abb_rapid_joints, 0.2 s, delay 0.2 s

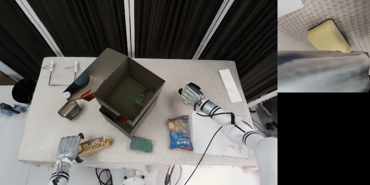R joints 53 -85 -9 -49 -96 46 -26, 537 -298 54, 32 -36 -88, 47 86 -18, 102, tips -25 72 134, -32 160 136, -31 81 79, -47 80 71, -69 77 75. L joints -11 -90 -13 -133 36 86 79, 249 247 54, -6 -34 -94, 99 12 -11, 90, tips 11 75 136, 23 151 144, 27 77 83, 41 81 70, 58 76 64. Camera 210 1 861, 37 -2 -93, 1 -100 2
T_ROB_R: MoveAbsJ [52.6,-84.5,-9.1,-49.1,-96.0,46.3,-25.6], vmax, fine, tool0;
T_ROB_R: g_MoveTo 102.0;
T_ROB_R: Set_thumb [-25.0,72.2,134.4];
T_ROB_R: Set_index [-31.6,160.4,135.6];
T_ROB_R: Set_middle [-31.2,81.2,79.2];
T_ROB_R: Set_ring [-47.1,80.2,71.4];
T_ROB_R: Set_little [-69.2,77.4,75.5];
T_ROB_L: MoveAbsJ [-10.7,-90.3,-12.9,-132.8,36.2,86.3,78.9], vmax, fine, tool0;
T_ROB_L: g_MoveTo 90.3;
T_ROB_L: Set_thumb [11.3,74.8,135.6];
T_ROB_L: Set_index [23.4,151.4,144.3];
T_ROB_L: Set_middle [27.1,77.0,83.0];
T_ROB_L: Set_ring [40.9,80.7,70.2];
T_ROB_L: Set_little [57.5,76.4,63.9];

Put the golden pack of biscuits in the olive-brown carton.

T_ROB_R: MoveAbsJ [52.4,-87.4,-9.8,-44.8,-96.8,46.8,-23.7], vmax, fine, tool0;
T_ROB_L: MoveAbsJ [-13.3,-90.6,-15.3,-132.9,31.1,86.0,80.1], vmax, fine, tool0;
T_ROB_L: g_MoveTo 87.1;
T_ROB_L: Set_thumb [11.3,74.7,135.7];
T_ROB_L: Set_index [23.4,151.6,144.3];
